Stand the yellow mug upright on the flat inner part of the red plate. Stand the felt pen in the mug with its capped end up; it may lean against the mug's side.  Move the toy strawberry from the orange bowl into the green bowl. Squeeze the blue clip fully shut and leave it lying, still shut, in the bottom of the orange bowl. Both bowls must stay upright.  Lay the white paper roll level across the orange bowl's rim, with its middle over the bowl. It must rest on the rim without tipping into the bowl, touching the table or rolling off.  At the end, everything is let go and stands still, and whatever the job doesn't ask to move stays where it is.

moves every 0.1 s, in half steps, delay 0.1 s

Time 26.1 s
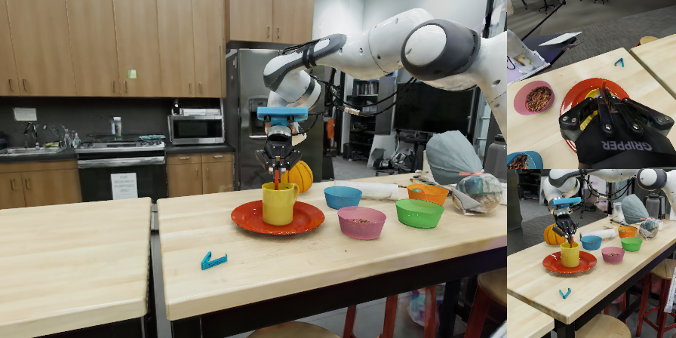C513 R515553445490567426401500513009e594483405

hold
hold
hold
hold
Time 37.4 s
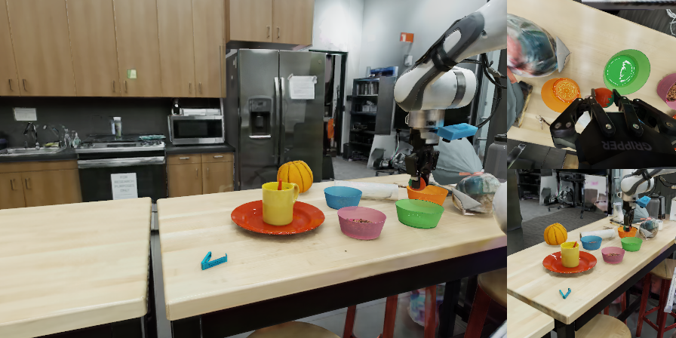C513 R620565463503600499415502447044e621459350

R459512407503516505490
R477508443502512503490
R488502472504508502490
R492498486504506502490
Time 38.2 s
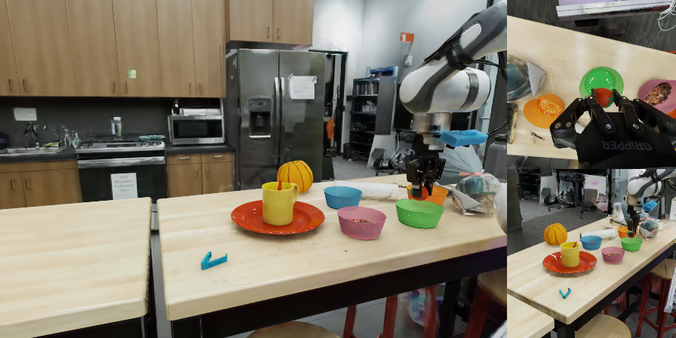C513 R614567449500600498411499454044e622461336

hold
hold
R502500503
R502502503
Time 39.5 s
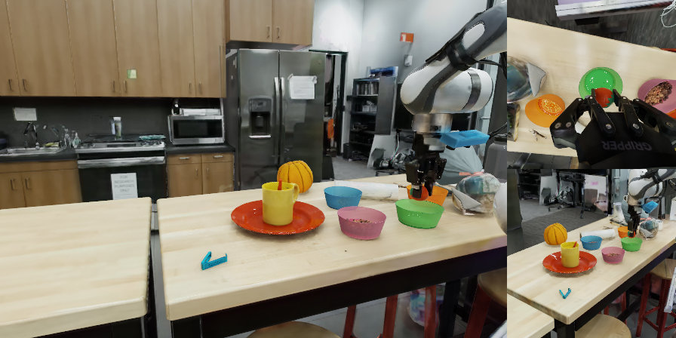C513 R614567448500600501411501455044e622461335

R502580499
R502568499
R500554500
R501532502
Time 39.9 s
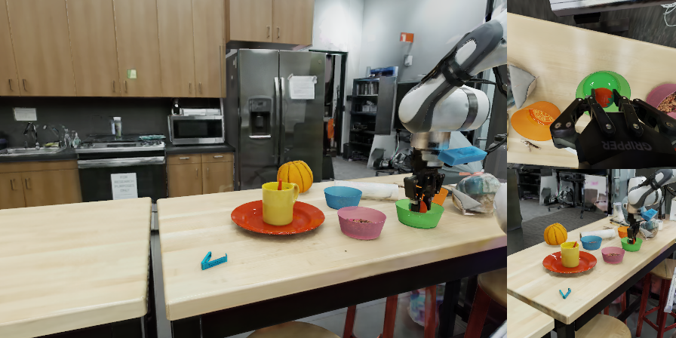C513 R614578448500600500411501455044e622460340

R500516503
R500506503
hold
hold
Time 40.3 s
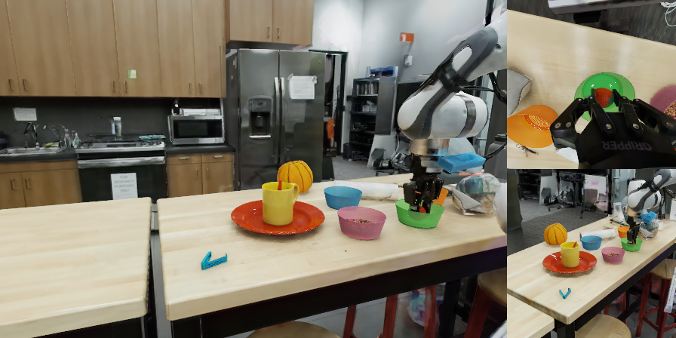C513 R614581448501600500411501455043e621460342

hold
R500500500500500500519
R500500500500500500519
R500500500500500500519
R500500500500500500512
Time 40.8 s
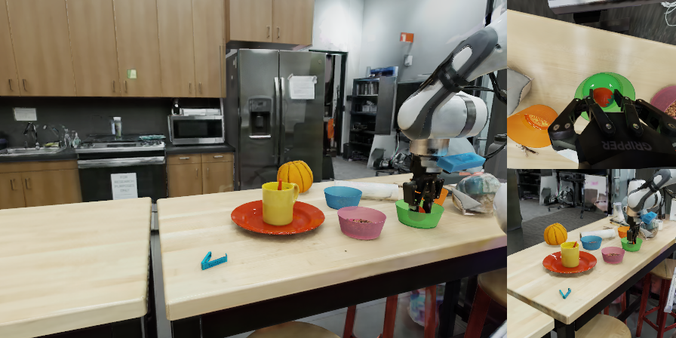C513 R614581448501600500411501455055e621460342

hold
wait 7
R500468500
R500436500
R484420494
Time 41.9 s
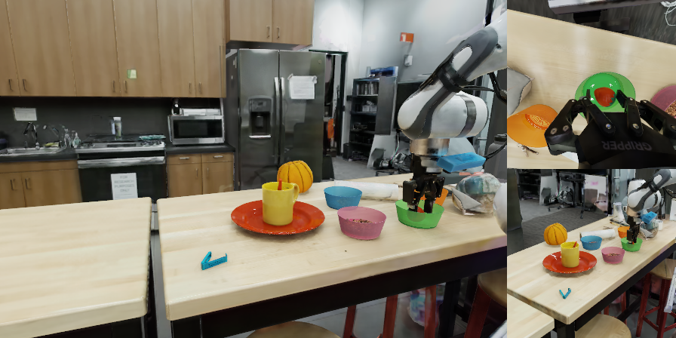C513 R614580448500600500411501455063e621460342

R468414486498504501500
R427432466498510501500
R390452450498518501500
R356470437499524498500
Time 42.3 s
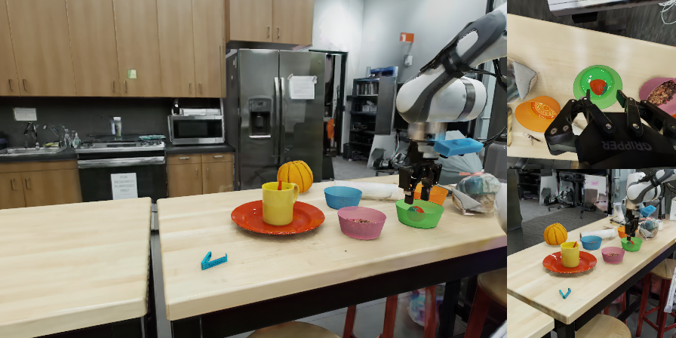C513 R609571448499600501410500457063e622461337

R342482428498530497500
R338490423498536497500
R342494420498540497500
R346496423498542497500
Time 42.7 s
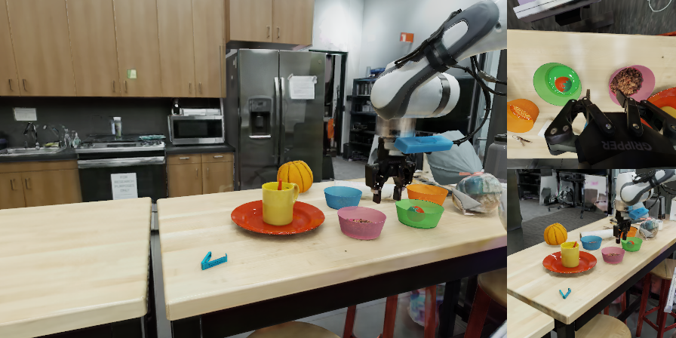C513 R584568440499600501405499470063e621462332

R348496426499544498500
R344496431499548498500
R340496436497548500500
R334502441497550500500
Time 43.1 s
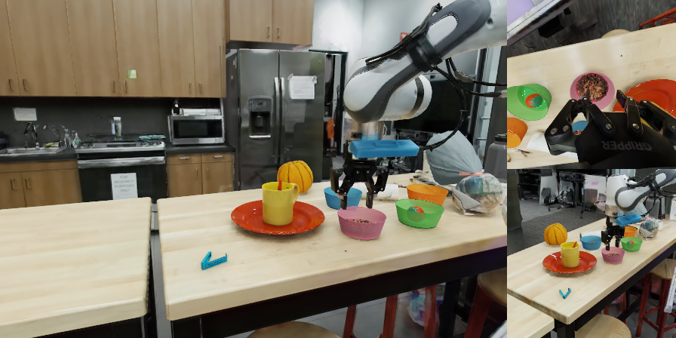C513 R560568429500600501400500492063e619462331

R331506443497550500500
R327510445496550501500
R324512445494548499500
R324512445493548500500
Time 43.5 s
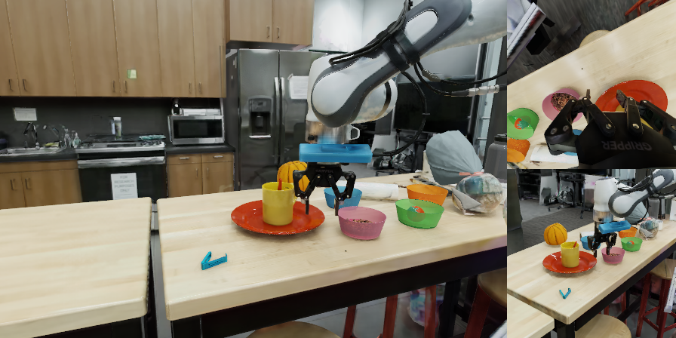C513 R536569419500600503401499516063e613461336

R325512449494546499500
R326514454494544499500
R324514455494542499500
R324516455493538500500
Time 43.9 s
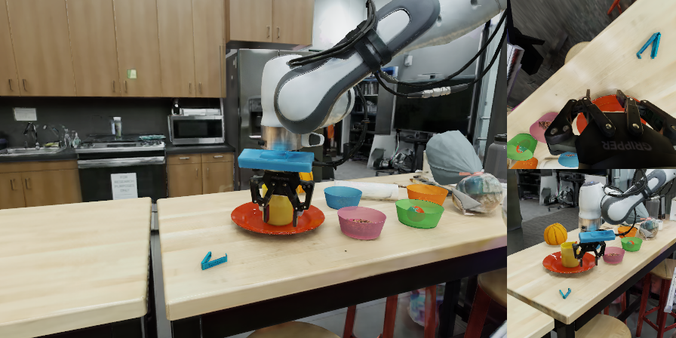C513 R511570409500600503407499537063e606461349

R321518454491534501500
R341524458491528501500
R362528460490524500500
R410524473490516497500
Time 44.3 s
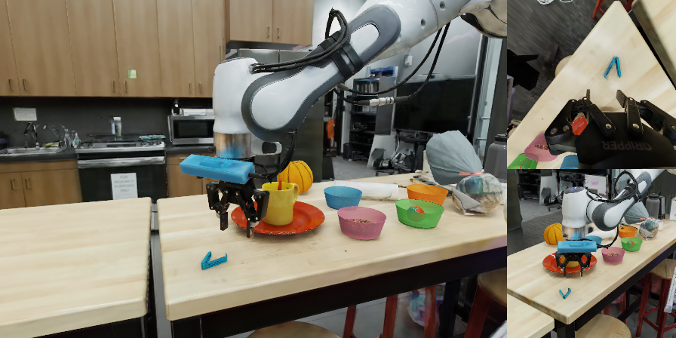C513 R488573402498600503414497551063e597464370

R450514488492510496500
R478502501497506495500
R493492507501504494500
R499488506503504493500
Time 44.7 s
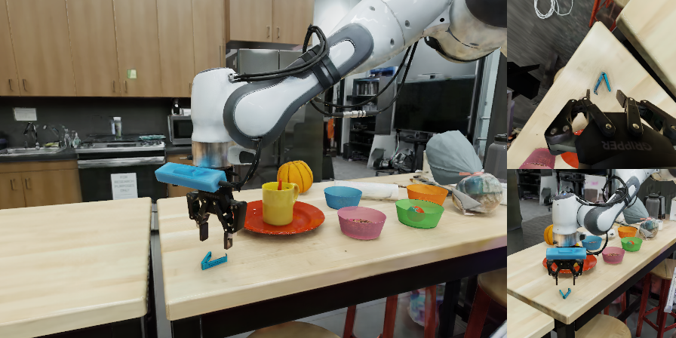C513 R479576399497600499417499555063e591469380

R501488502503502493500
R500492500
hold
hold
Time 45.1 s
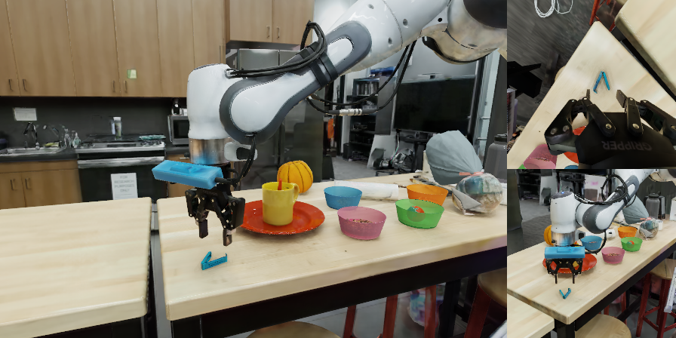C513 R479575400500600500417500556063e590469381

hold
hold
hold
hold
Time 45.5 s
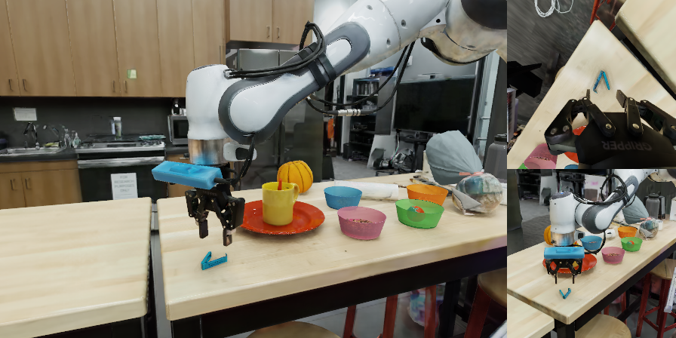C513 R479575400500600500417501556063e590470381

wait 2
R499524498
R497550500
R497564500
R496570498
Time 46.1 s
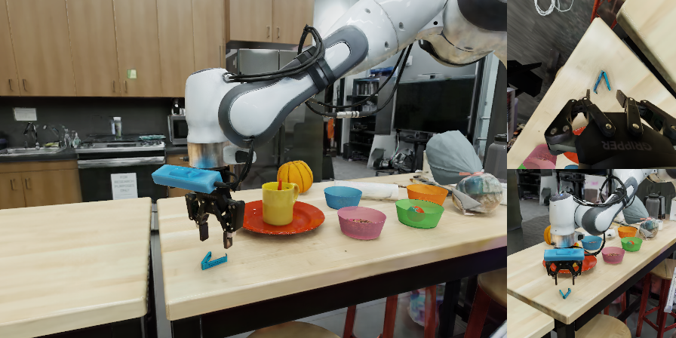C513 R479578400502600500417501556063e589470382

R496552498
R496532498
R496514498
R496504498
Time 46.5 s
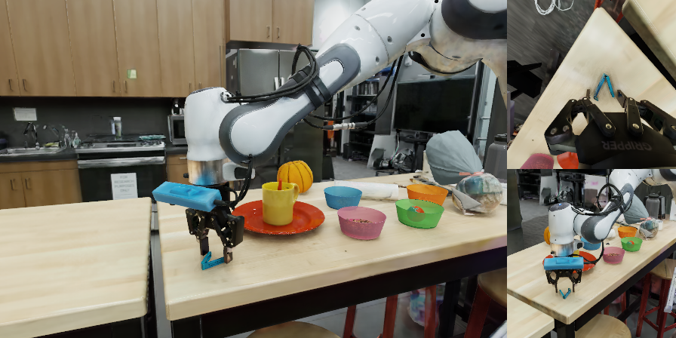C513 R479585400502600499417503556063e587473385

R496502498
hold
hold
R503502500
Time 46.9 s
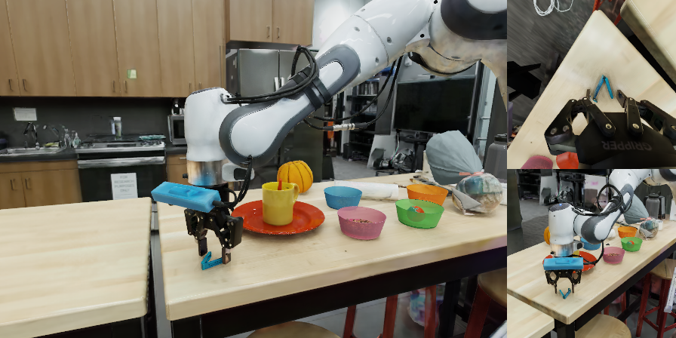C513 R478585400501600499417501556063e586473386

R506500501
R506498501
R506496501
R504494502
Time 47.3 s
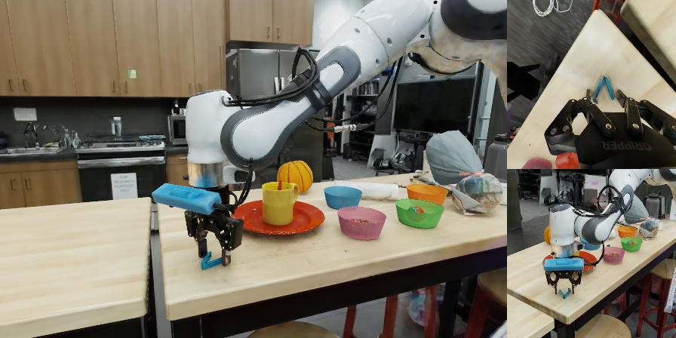C513 R478586400500600499417501556063e587473385

R504494502
R503496500
hold
hold
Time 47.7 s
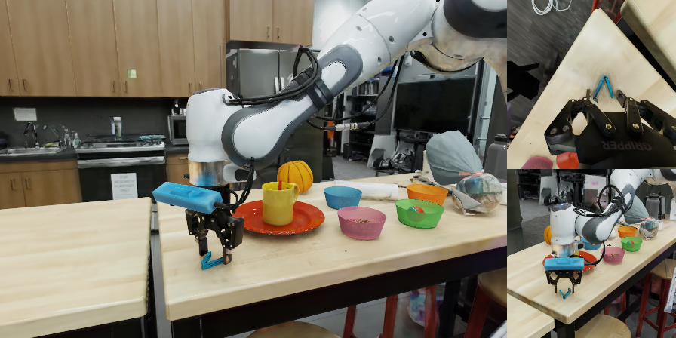C513 R478585400500600500417500556063e587473385

hold
hold
hold
R500500500498500501460
R500500500498500501460
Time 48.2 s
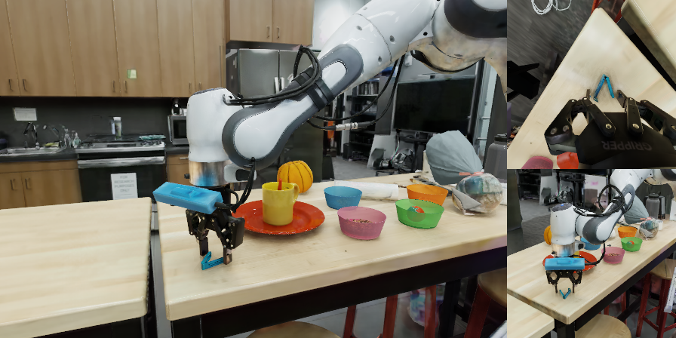C513 R479585400500600500417500556061e587472385

R500500500498500501460
R499500498498500501460
R499500498500500500461
R500500500500500500471
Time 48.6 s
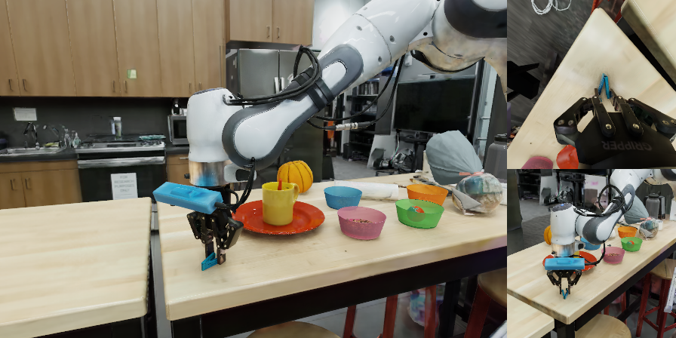C513 R479585400500600500417500556024e587472384

R500502500500500500481
R500502500500500500491
R500502500500500500493
R500502500500500500493
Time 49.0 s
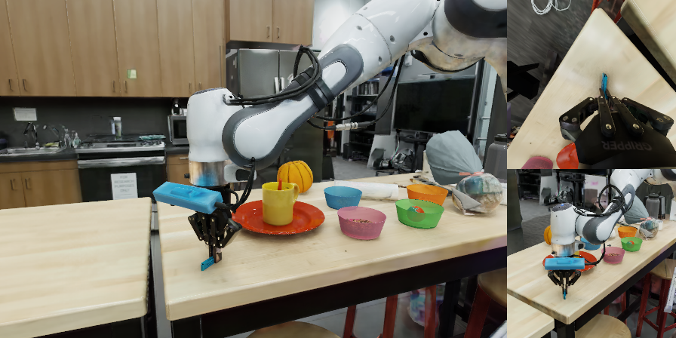C513 R479585400500600500417500556008e588472384

R500502500500500500493
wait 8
R506476501
R510450503
R542430515500504500493
R577414526
R622412542502504496493
R653416551504504495493
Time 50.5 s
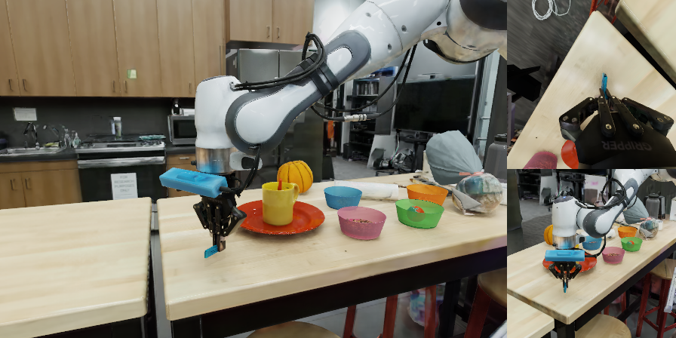C513 R482578403498600498419499559008e592468379

R673426555505506494493
R681434556507506493493
R682442558508508494493
R679446557507508495493
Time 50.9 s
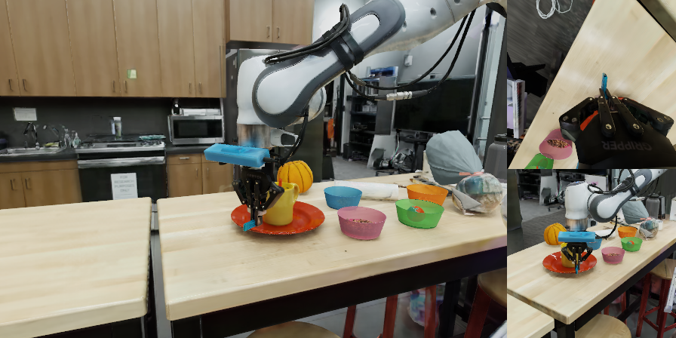C513 R504569413498600497423500564008e603461360

R677452557505508497493
R674458556502508496493
R668464555500510497493
R664470556499510496493
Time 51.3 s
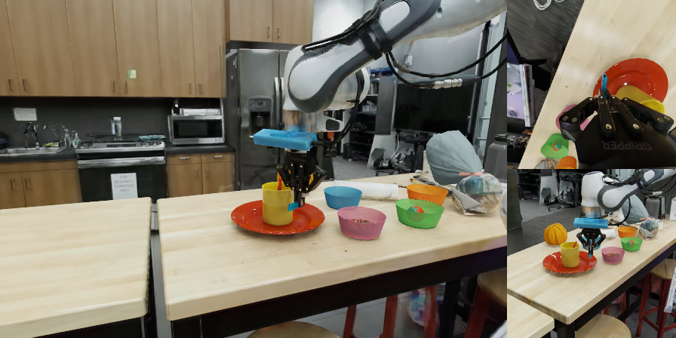C513 R530562425498600500428499569008e610460343

R659474557498510497493
R655478557498510497493
R655482560496510498493
R655486565497510495493
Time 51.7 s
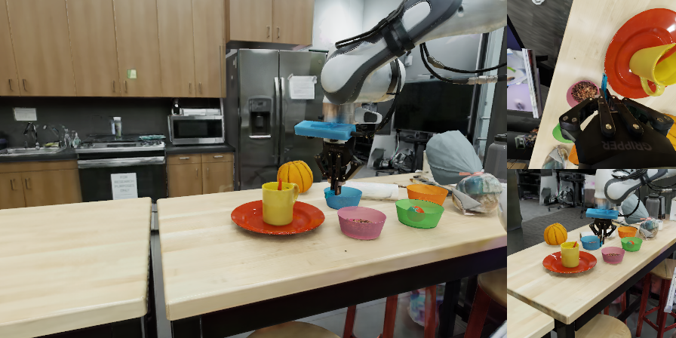C513 R554559436498600501435498576008e614461336

R655490567497508495493
R654492570495508493493
R652496574495508493493
R650498578495508493493
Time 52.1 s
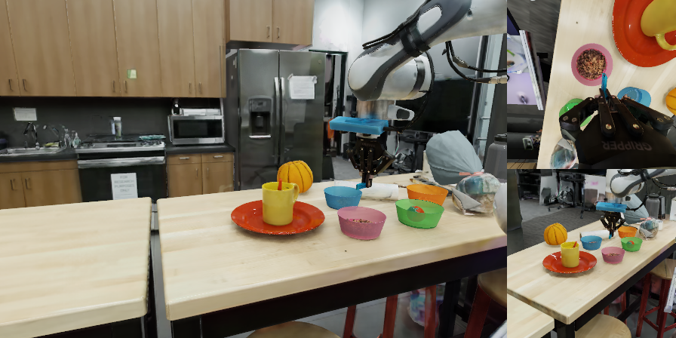C513 R578558448498600502442497581008e615461336

R646504586494508495493
R641508597495508496493
R640514605495506496493
R639518610495506496493
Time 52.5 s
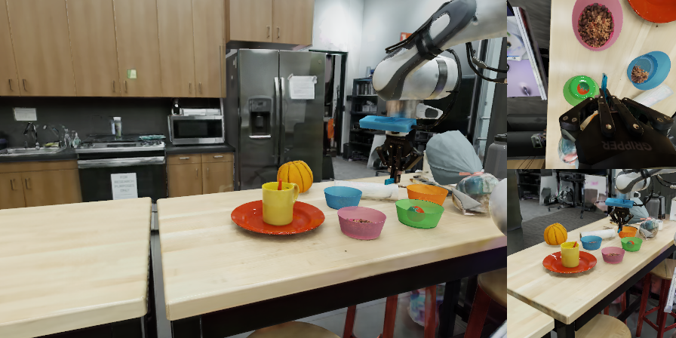C513 R601558458498600502449497586008e615460342

R639524615495504496493
R639526618493504497493
R635532620493504497493
R635538623493502497493
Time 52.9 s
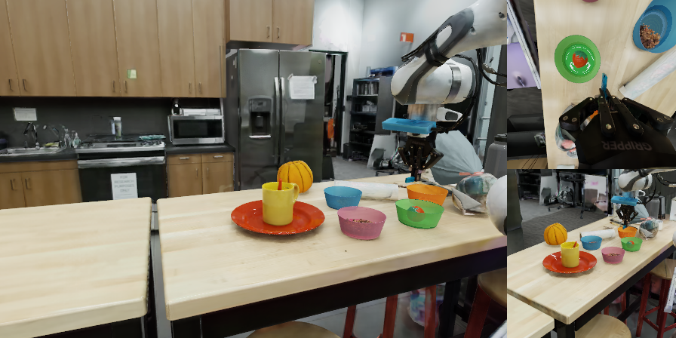C513 R623561472498600503455497589008e618459356

R618544613495500496493
R601550602494498495493
R564538575494496495493
R531524551495494496493
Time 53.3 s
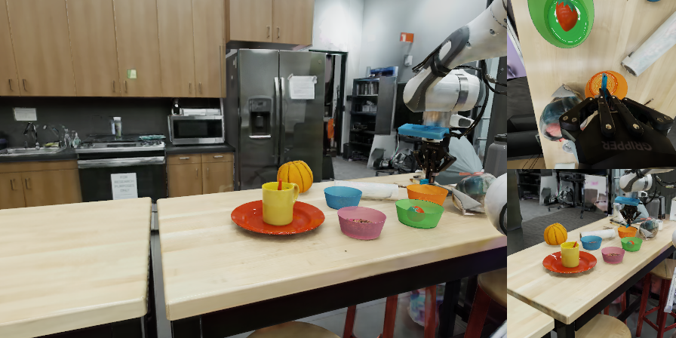C513 R641567485499600502459497591008e622461371

R511508534495492496493
R503498522496492498493
R503496515496492498493
R502498513495492496493
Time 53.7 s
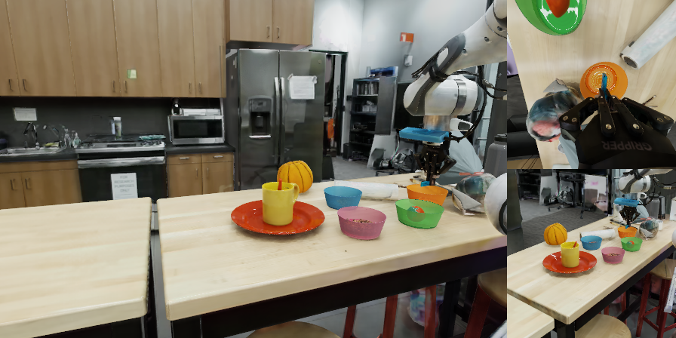C513 R643569489499600502459498591008e624462377

R501502509495494496493
R499504506494496499493
R497502502
hold
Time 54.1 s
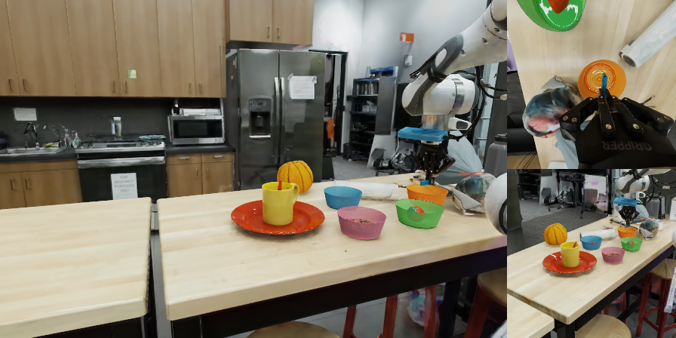C513 R643569490500600501457499590008e624463378

hold
R502498496
R502498496
R502500496
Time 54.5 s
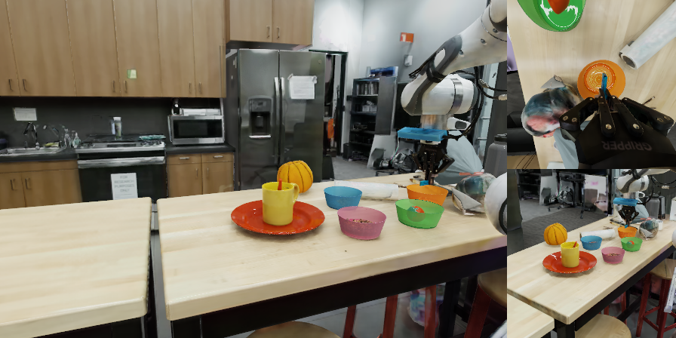C513 R643569491500600500457500590008e624463379

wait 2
R498500497
R498500497
R498526497
R499554498
R498574501
